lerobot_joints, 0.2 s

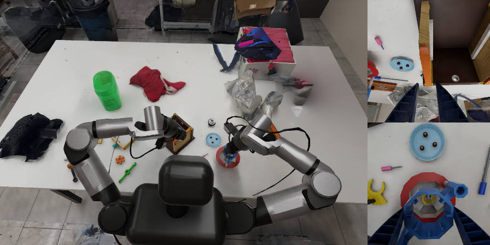R joints -111 -99 83 -124 69 -77 110, 328 -241 121, 21 13 -97, 51 -86 -1, 71. L joints 59 154 92 -114 -81 -54 53, 408 4 150, 38 -37 -85, 68 73 -1, 26. Camera -130 -32 1051, 55 3 -83, 5 -100 0
{"right_j1.pos": -111.4, "right_j2.pos": -99.2, "right_j3.pos": 83.1, "right_j4.pos": -124.1, "right_j5.pos": 68.6, "right_j6.pos": -77.1, "right_j7.pos": 110.3, "right_grip.pos": 69, "left_j1.pos": 58.9, "left_j2.pos": 154.4, "left_j3.pos": 92.4, "left_j4.pos": -114.2, "left_j5.pos": -81.1, "left_j6.pos": -53.9, "left_j7.pos": 53.2, "left_grip.pos": 26}

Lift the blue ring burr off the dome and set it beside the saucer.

{"right_j1.pos": -112.9, "right_j2.pos": -99.2, "right_j3.pos": 81.9, "right_j4.pos": -123.0, "right_j5.pos": 67.3, "right_j6.pos": -78.8, "right_j7.pos": 109.9, "right_grip.pos": 30, "left_j1.pos": 58.9, "left_j2.pos": 154.4, "left_j3.pos": 92.4, "left_j4.pos": -114.2, "left_j5.pos": -81.1, "left_j6.pos": -53.9, "left_j7.pos": 53.2, "left_grip.pos": 27}
